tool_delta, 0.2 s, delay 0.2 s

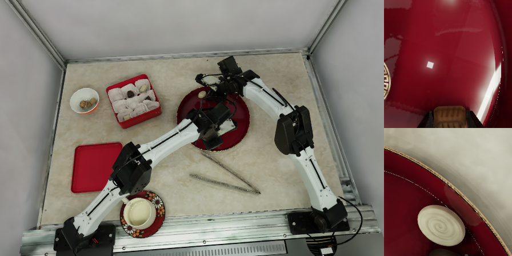R 74 909 546, -50 84 22, 40 -1 92, 26. L 83 908 342, 25 96 12, 40 1 -91, 31. Camera 927, 0 92 40, 100 0 0

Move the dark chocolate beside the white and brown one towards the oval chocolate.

R500499498501499501497 L500500500500500500496
